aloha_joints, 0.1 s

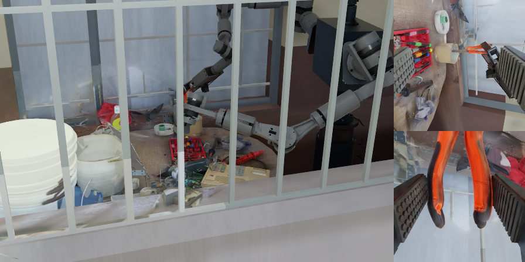R joints 1 82 -3 -79 58 106 -44, 534 -283 198, 51 -59 -62, 76 65 0, 54. L joints 30 80 -78 -50 -99 70 -19, 605 109 226, 8 -94 -33, -1 -33 94, 70. Camera 666 1770 871, -8 -92 -39, -100 8 0
[0.523, 1.392, -1.353, -0.866, -1.736, 1.221, -0.329, 0.86, 0.023, 1.428, -0.055, -1.379, 1.005, 1.847, -0.773, 0.67]

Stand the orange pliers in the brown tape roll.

[0.523, 1.392, -1.353, -0.866, -1.736, 1.221, -0.329, 0.88, -0.001, 1.448, -0.064, -1.357, 0.991, 1.837, -0.765, 0.16]
